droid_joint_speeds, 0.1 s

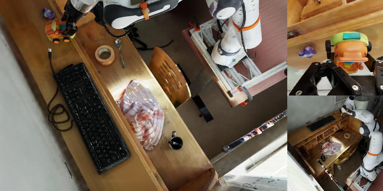R joints -21 25 1 -71 0 135 -2, 780 -298 496, 57 -21 -79, 34 94 -1, 65. Camera 759 337 1335, -15 -25 -96, -88 47 1

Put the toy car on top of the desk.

[0.02, 0.21, 0.00, 0.24, -0.02, -0.03, 0.03, 0.72]
